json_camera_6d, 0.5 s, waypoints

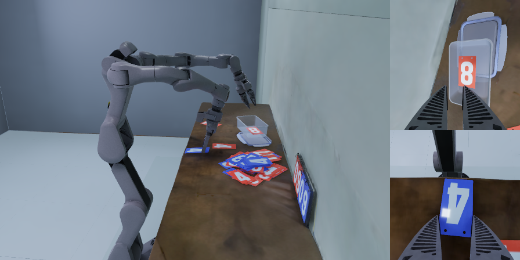R 52 105 2009, -27 91 31, 7 -30 95, 74. L 378 -165 2294, 42 81 40, -88 48 -5, 35. Camera 830, 0 -94 -34
{"right": {"position": [0.052, 0.105, 2.009], "rotation": [-0.960, -0.280, -0.016, 0.072, -0.303, 0.950], "gripper": 0.074}, "left": {"position": [0.378, -0.165, 2.294], "rotation": [0.234, 0.334, -0.913, -0.876, 0.480, -0.049], "gripper": 0.035}}

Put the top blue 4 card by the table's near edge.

{"right": {"position": [0.047, 0.108, 2.010], "rotation": [-0.960, -0.275, -0.057, 0.028, -0.296, 0.955], "gripper": 0.071}, "left": {"position": [0.378, -0.165, 2.294], "rotation": [0.233, 0.334, -0.913, -0.876, 0.480, -0.048], "gripper": 0.036}}
